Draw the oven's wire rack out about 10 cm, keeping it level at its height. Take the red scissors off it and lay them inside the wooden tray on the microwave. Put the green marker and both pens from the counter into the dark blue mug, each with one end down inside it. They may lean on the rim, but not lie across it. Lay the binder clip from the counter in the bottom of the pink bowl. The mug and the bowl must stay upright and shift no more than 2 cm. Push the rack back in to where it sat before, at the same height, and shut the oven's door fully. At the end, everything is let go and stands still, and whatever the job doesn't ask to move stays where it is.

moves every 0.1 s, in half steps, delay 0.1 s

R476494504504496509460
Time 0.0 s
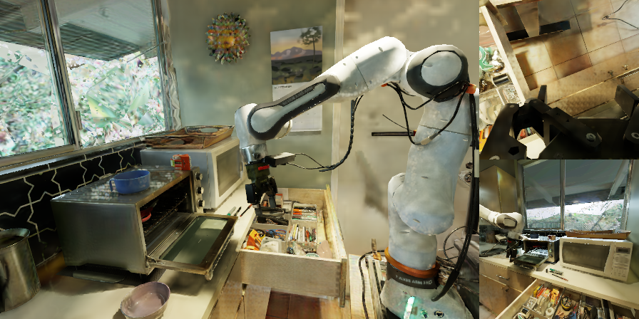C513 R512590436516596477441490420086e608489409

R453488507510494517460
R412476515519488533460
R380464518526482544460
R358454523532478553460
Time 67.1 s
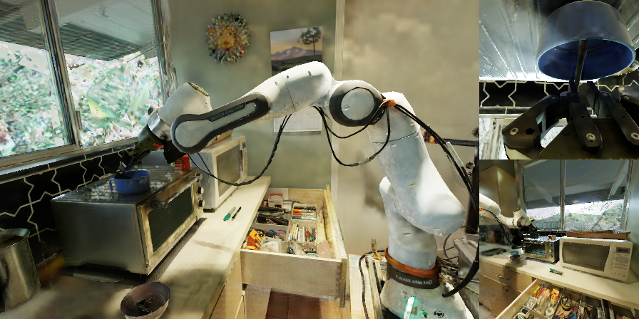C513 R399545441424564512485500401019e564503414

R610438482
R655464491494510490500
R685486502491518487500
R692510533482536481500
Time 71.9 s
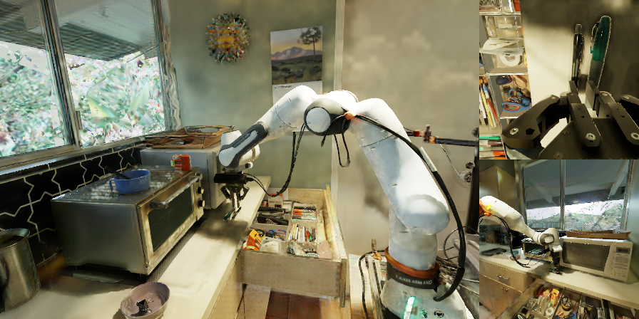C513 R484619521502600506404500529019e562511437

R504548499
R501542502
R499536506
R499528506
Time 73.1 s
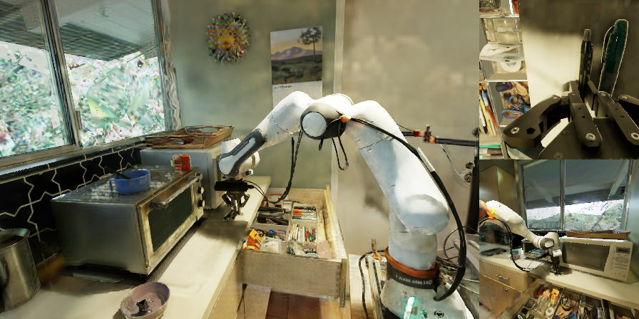C513 R485627520504600505404502529011e560513438

R499508506503498505489
R499510506503498503489
R501508502501498502489
R502508499
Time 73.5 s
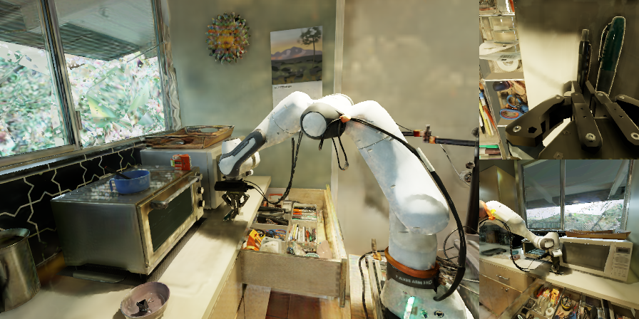C513 R484627521502600506404500529011e560513438

R504508499
R505508497
R505508497
R505508497
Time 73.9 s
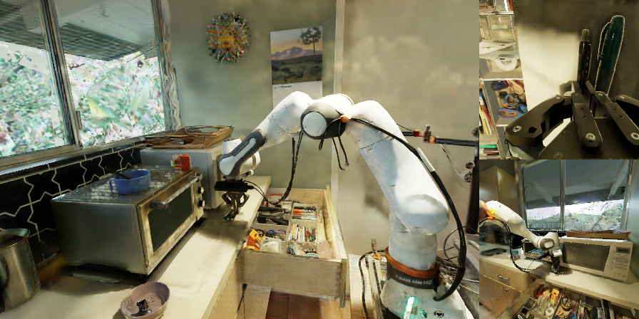C513 R484627521501600507404499529011e560512438

R505508497
R505508497
R505508497
R505508497
R505508497
R505508497
R505508497
R505508497
R505508497
R505508497
R505508497
R505508497
R512480495
R518452492
R515402473506488501490
R509354455511478505490
R494320424518462509490
R484306397524452510490
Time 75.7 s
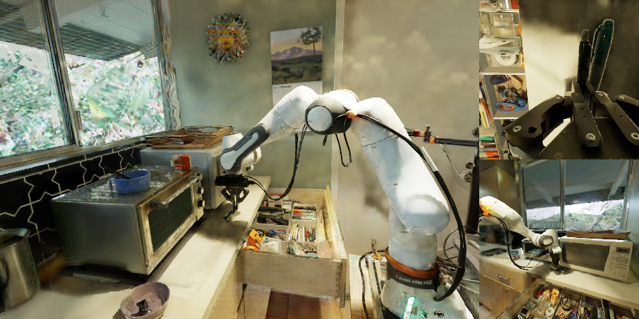C513 R482614519497599511402495521011e566507434

R480308382528446513490
R479318377530442513490
R480326382530440513490
R481330386532440514490
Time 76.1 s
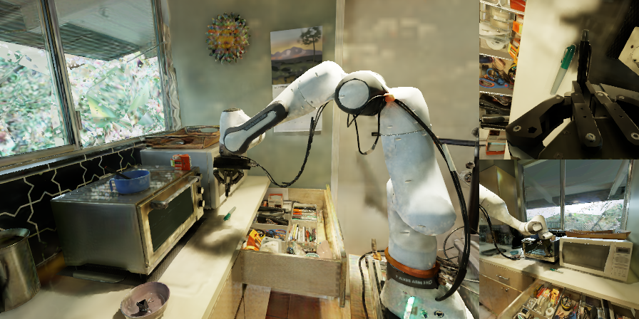C513 R474587502485596522401486491011e581496423

R477332391532440514490
R472334394534440514490
R458340395534440514490
R445348396535438517490
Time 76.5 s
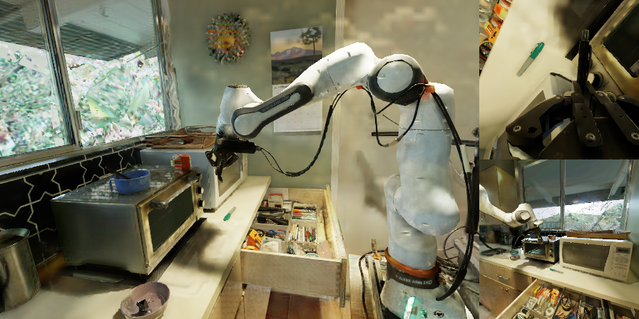C513 R465559483465589530413481455011e595490416

R422364398535440515490
R405378400535440515490
R383396407534442514490
R363406413534444514490
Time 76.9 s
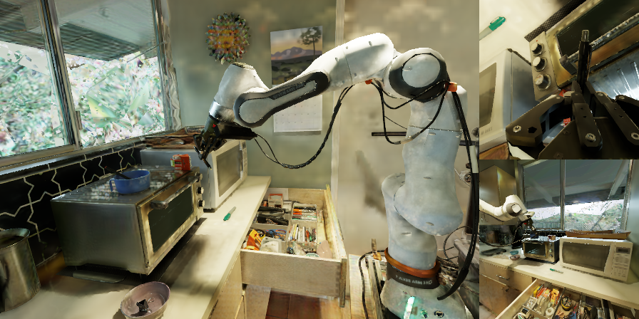C513 R453544467449581529431482430011e598490414

R344418421534446512490
R327430423534446512490
R314438426532448514490
R308442426532448514490
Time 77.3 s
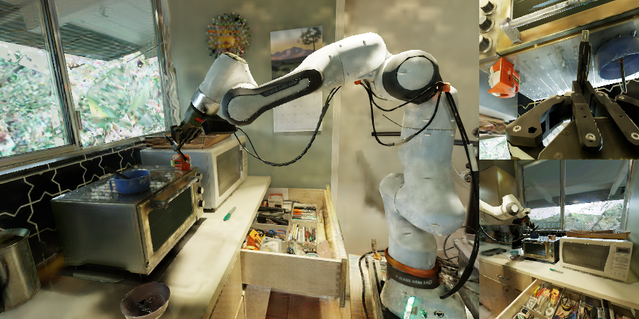C513 R429533451434571524458491410011e587492413

R306456452526458511490
R306466475520468509490
R320492505513482505490
R333514525509492504490
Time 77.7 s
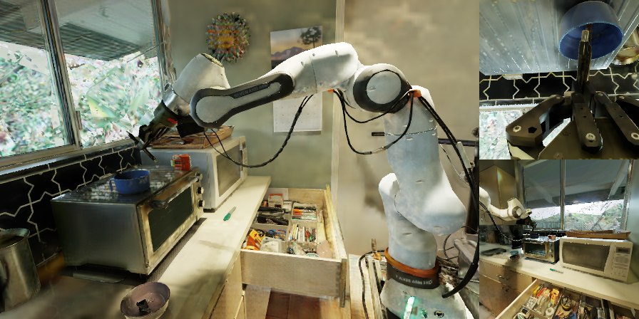C513 R408531445427566518473497404011e572499414

R387544526506496501490
R438564516
R481558503
R505546495
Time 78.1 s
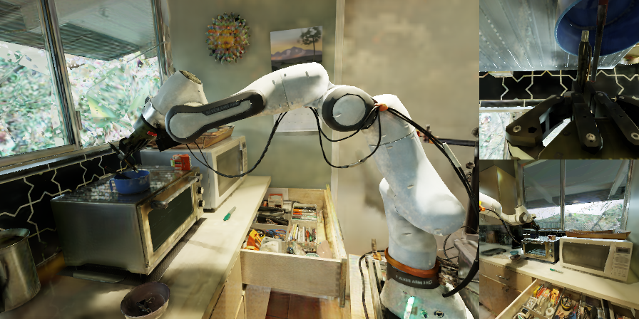C513 R395543448427565519474499403011e558507415

R518530492
R525524492
R523508491
R523496491
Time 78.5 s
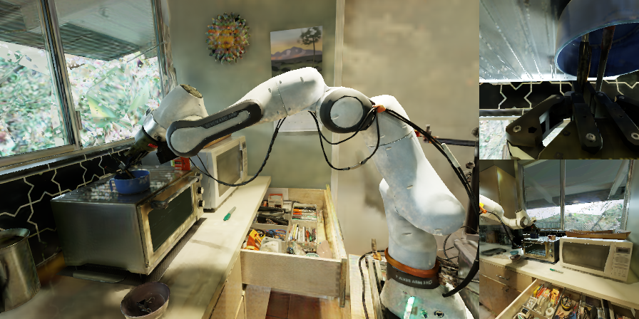C513 R396549448426565519474498403011e558507415

R518486492
R516482492
R515482491
R514484493
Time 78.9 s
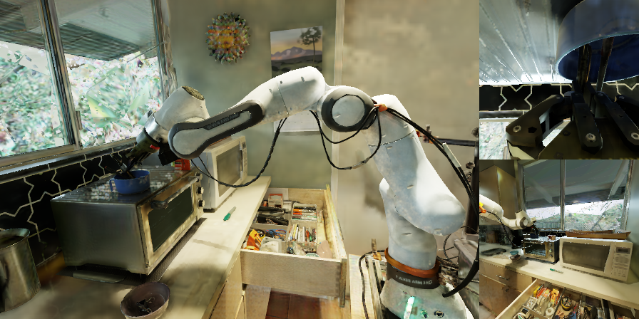C513 R397549448426565518474498403011e559506415

R512488493
R509494496
R506498501
R503502505
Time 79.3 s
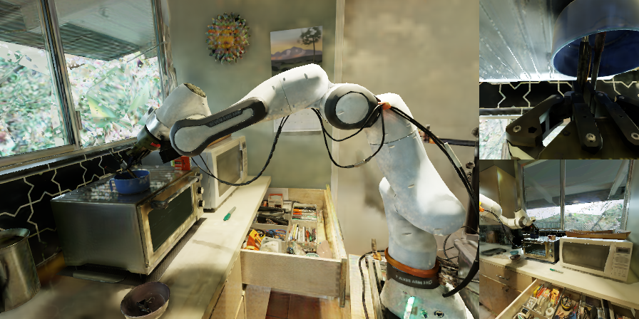C513 R398547446426565518475498403011e560505415

R502504507
R501504504
hold
hold
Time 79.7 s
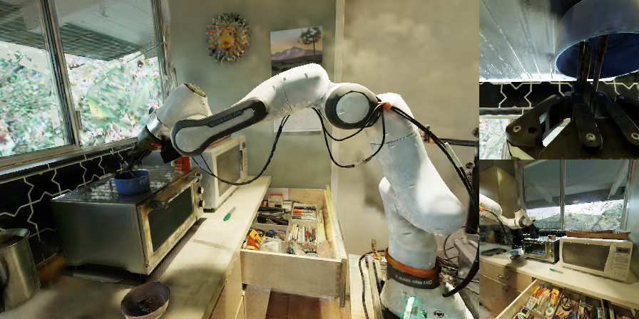C513 R399547447426565519475500403011e560505415

hold
hold
hold
R498498501
R498498501
R498498501
R498498501
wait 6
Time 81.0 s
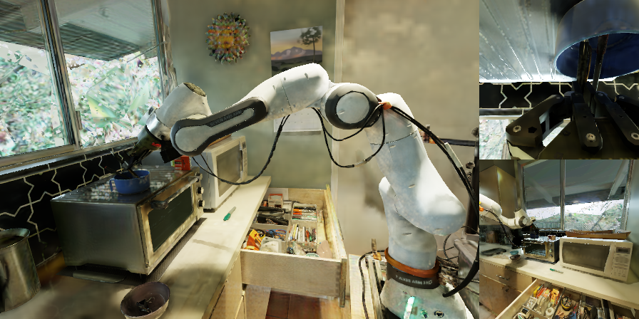C513 R399547447427565519475500403011e560505415

R498500500500500500514
R498500500500500500511
R498500500500500500511
hold
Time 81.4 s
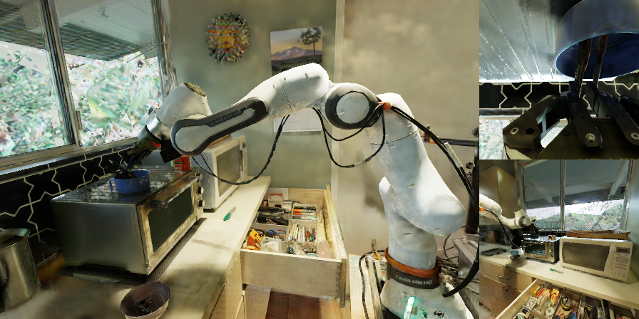C513 R399547447427565519475499403022e560505415

hold
hold
hold
hold
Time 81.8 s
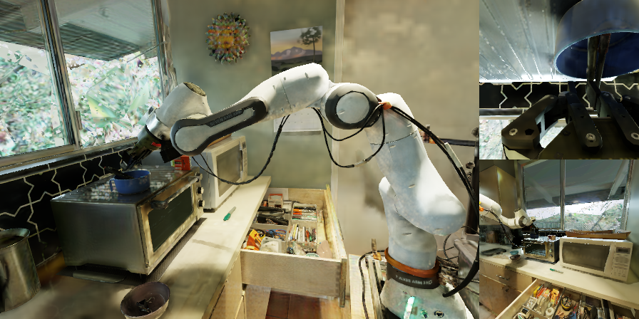C513 R399547447427565519475499403022e561505414

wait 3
R509474498
R520448495
R566440483
R612440470
R661464480493510496511
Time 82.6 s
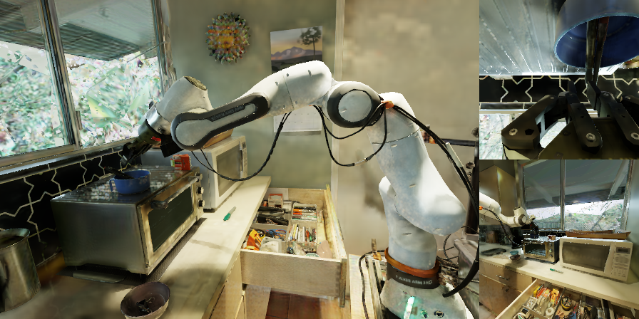C513 R401539446426564520475500403022e566502414

R697490493485520494511
R712516527473538491509
R714534552466552489500
R705544569459560490500
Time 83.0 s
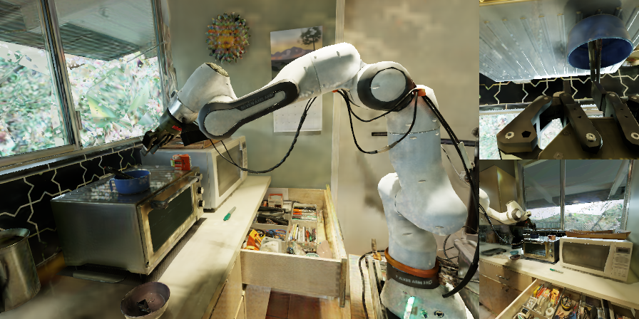C513 R427537452433569527454490412033e585493413

R696548575457562490500
R678556579457564491500
R664564579457564491500
R645582587458564494500
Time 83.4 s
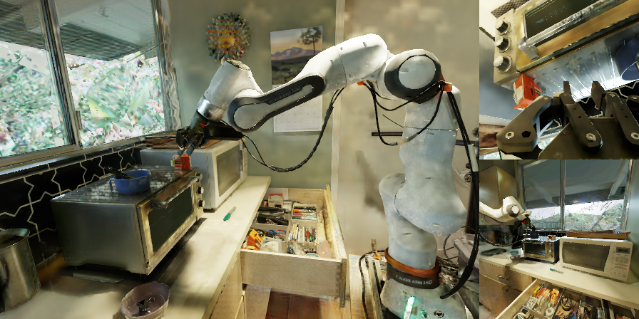C513 R449543465446578532429478432033e597490414

R629598594458562494500
R607620600458560494500
R588636602458558494500
R569646603458558496500
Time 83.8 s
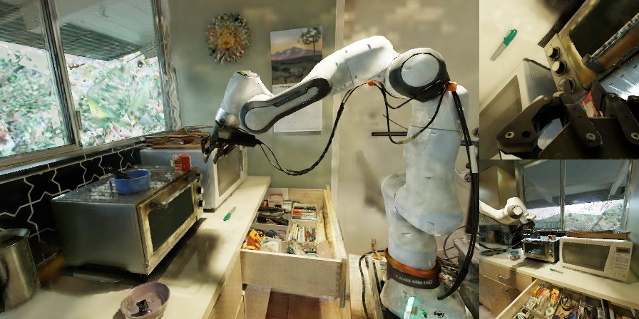C513 R467558483460586532411472464033e600490416

R553652604460558496500
R544656607462558495500
R537654610462558495500
R530646614464556497500
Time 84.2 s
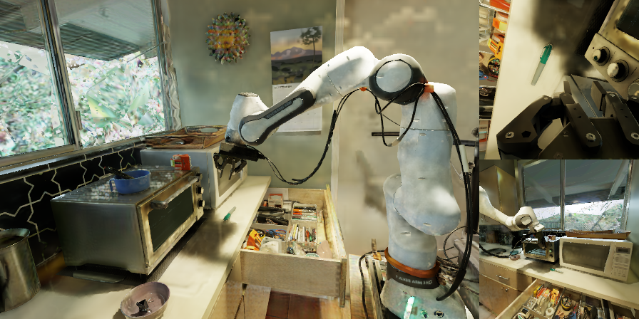C513 R477581500473593525404472498033e591492421

R525642615466556498500
R511634597472546497500
R499628578476536496500
R480614549484522498500
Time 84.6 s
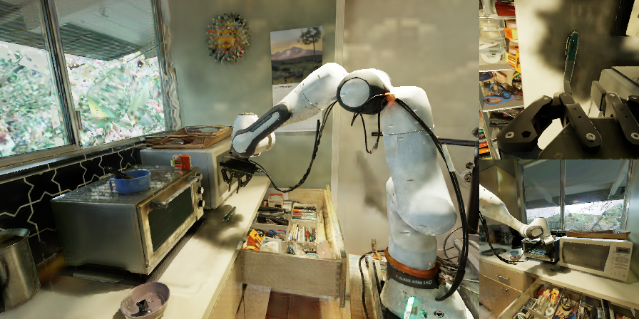C513 R483601516481597517406477526033e577498427

R469602527489512502500
R467576510495506503500
R469556507497502505500
R476530504498502508500
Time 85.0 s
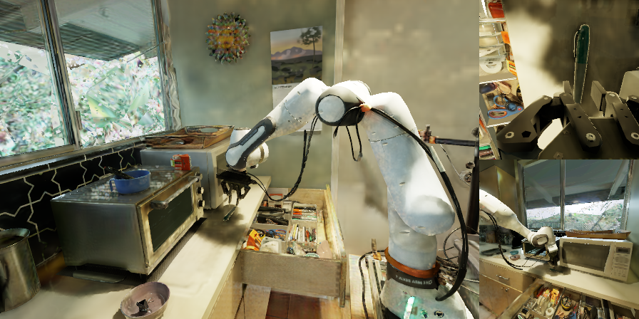C513 R480615519485598514407481532033e567504431

R482512506500502508500
R488502505500500508500
R489500503500500510500
R491500502500500508500
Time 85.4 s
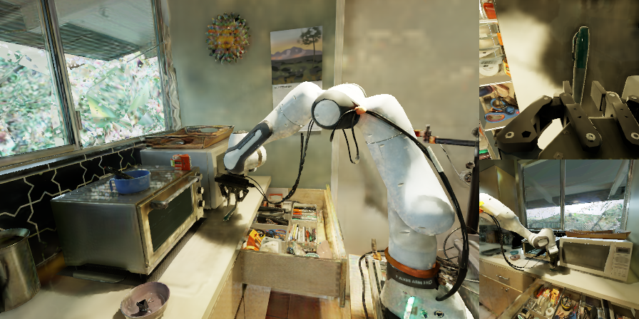C513 R479616519485598514407481532033e565506432

R491502502498500508500
R496502501499500506500
R498504500
hold
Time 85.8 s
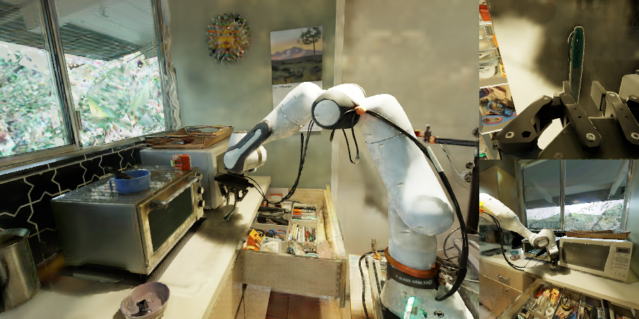C513 R478616520482597514408478533033e566506432

R500504498
R501502496
R503502497
hold
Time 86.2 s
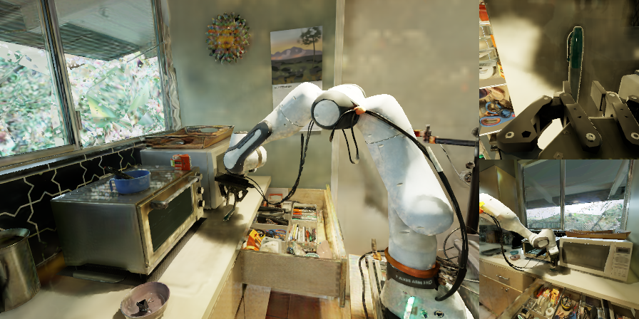C513 R478617519481597514408478532033e565506433

hold
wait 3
R495514503
R490530508
R487540509
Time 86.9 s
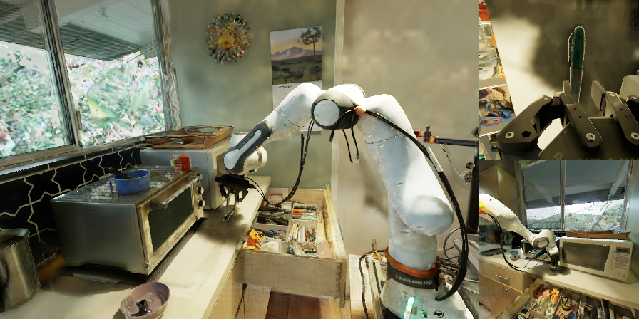C513 R478618519481597514408477533033e565507433

R487544511
R489538512
R489530512
R489520510
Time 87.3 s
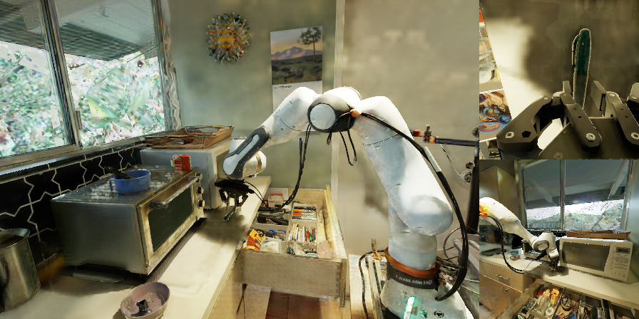C513 R477624519481597514408478533033e563508434

R489514510
R489512510
R489512510
R489510510
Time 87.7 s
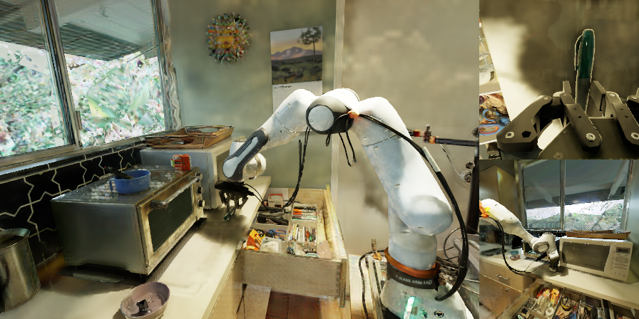C513 R477626520481597514408478533033e562509434

R489508510
R489504510500498500466
R490504508500498500466
R492502508500500500469
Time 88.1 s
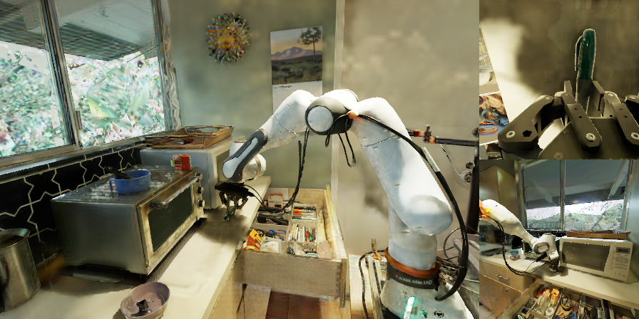C513 R477626520481597514408478532020e561510435

R495502505500500500479
R497502503500500500481
R500502500500500500481
R500502498500500500481
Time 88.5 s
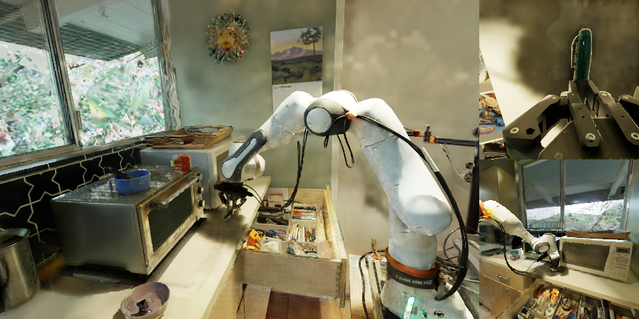C513 R476626521481597514408477532018e561510435

R502502499
R502502499
R503502497
R503502497
R503502497
R502502499
R502502499
R502502499
R503502497
R503502497
R502502499
R502502499
R502502499
R502502499
R502502499
R502502499
R502502499
R511476497
R518450494
R543412477502496500490
R565372462504492501490
R548338429514474503490
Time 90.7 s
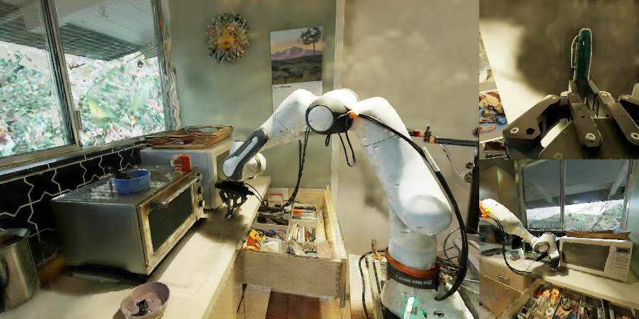C513 R478621521480597515408476531018e566506433

R523320399521456505490
R496318373527446509490
R481322368530440512490
R476330371532438512490
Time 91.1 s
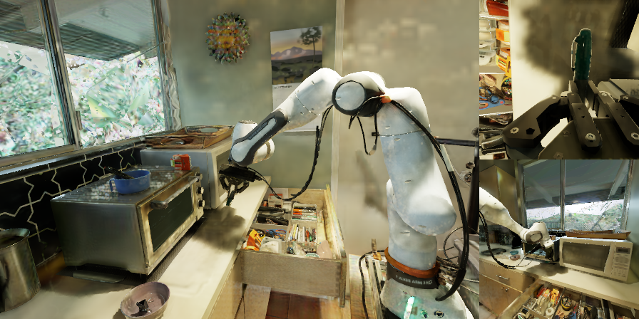C513 R477597506472594521405471505018e581496424

R474334378532438512490
R473334384534438512490
R472334388534440512490
R466336389536440513490
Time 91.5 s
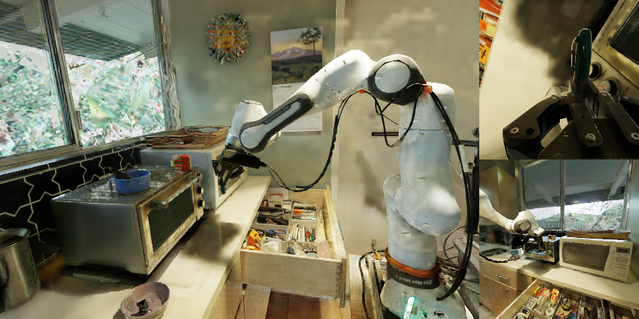C513 R470575487459588523411467470018e596490418

R459340391536438513490
R442350391536436513490
R427358396538436513490
R405370400538438511490
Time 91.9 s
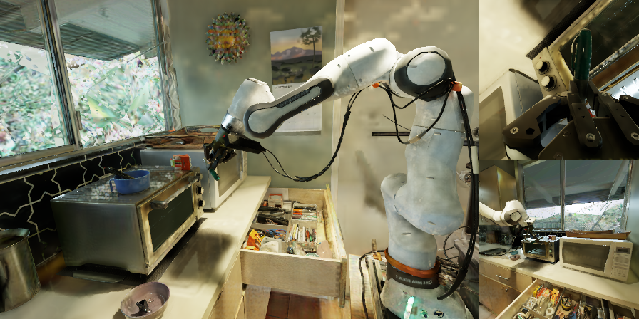C513 R459552466444580521432470433018e605489415

R385380406538440511490
R363394411538440513490
R343408416536442513490
R328420421534444512490
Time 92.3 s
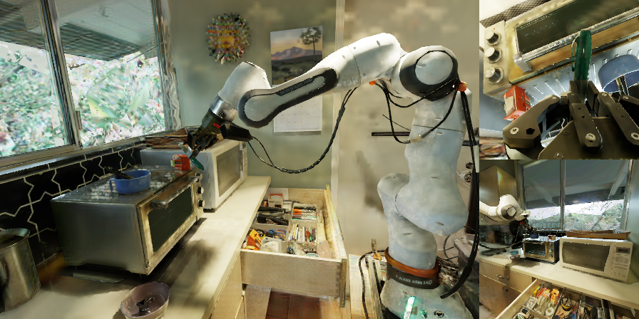C513 R443539449433573514459480411018e599490414

R319428425534444512490
R312430427534444512490
R307432430536444513490
R307446448528460511490
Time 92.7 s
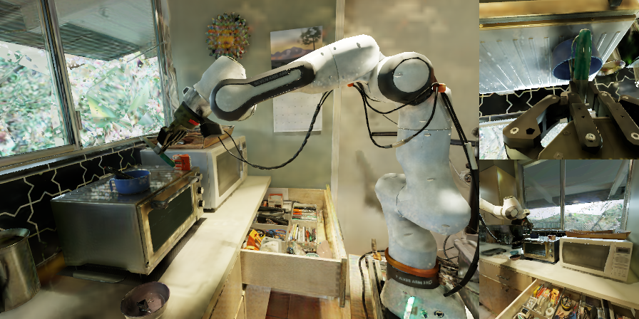C513 R422533437427568505485491402018e584493412

R309460465520474509490
R328492487512486503490
R347514502508492502490
R401538511504496501490
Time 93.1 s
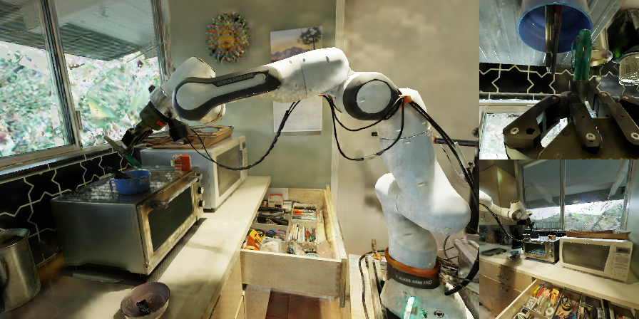C513 R399533432425566502496498400018e565502410

R446550509
R486544505
R508528502
R519514498
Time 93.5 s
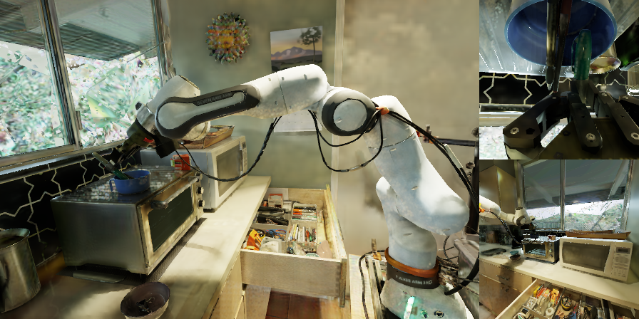C513 R393545434425566502496499400018e557508411

R523508497
R524494496
R522484495
R518474494
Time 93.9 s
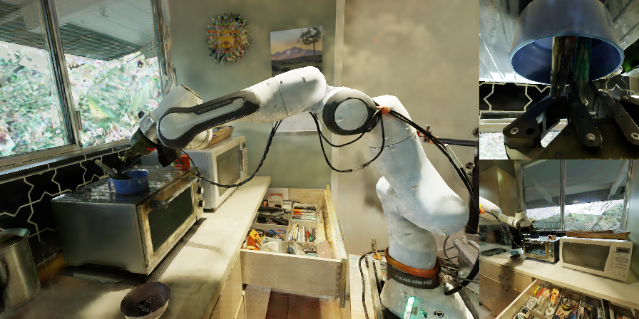C513 R394550434425566502496499400018e557508411

R516474496
R513474497
R511474497
R509476498
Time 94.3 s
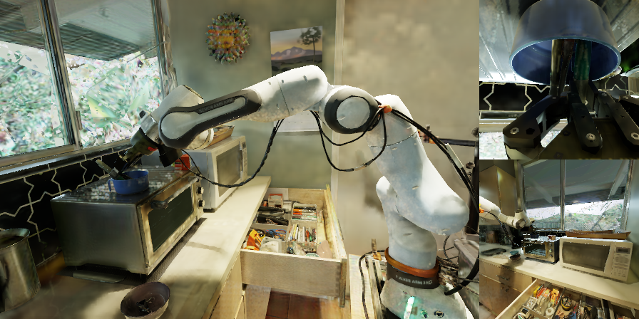C513 R395549434425566502497499400018e558507411

R507484498
R504492499
hold
R500504500
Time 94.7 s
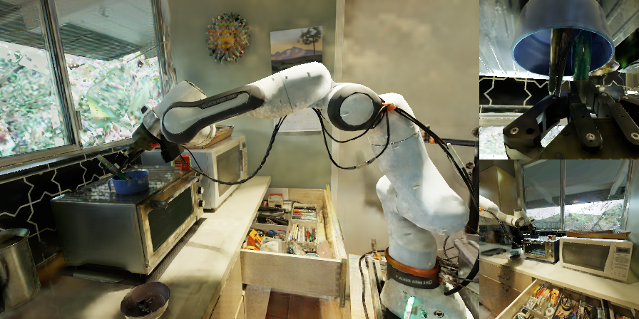C513 R396546433424565502497499400018e560505411

R498504501
hold
hold
hold
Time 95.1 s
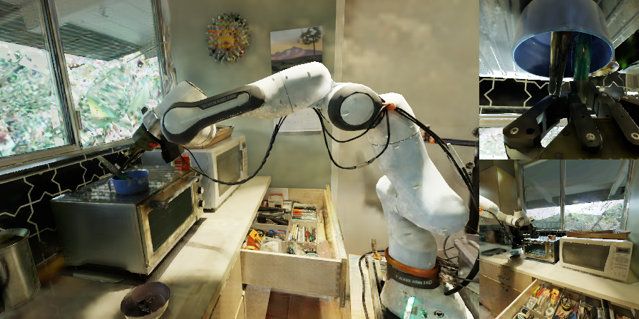C513 R397546433424565502497499400018e560505411

R498500500500500500514
R498500500500500500510
R498500500500500500510
hold
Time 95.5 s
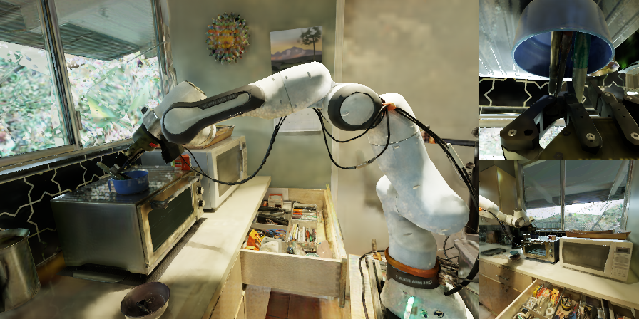C513 R397546433424565502497499400028e560505411

hold
hold
hold
hold
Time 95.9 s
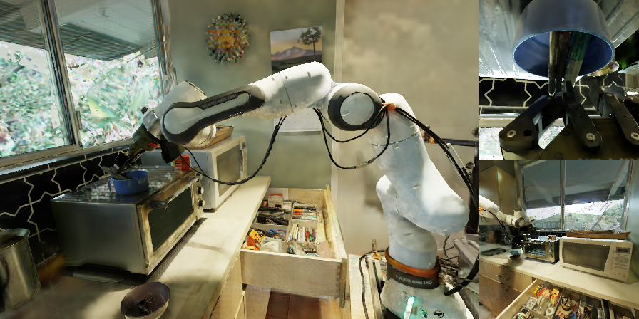C513 R396545433424565502497499400028e561505411

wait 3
R504480501
R512458501
R541446500
R570440499
R597456499
R618476498501502494500
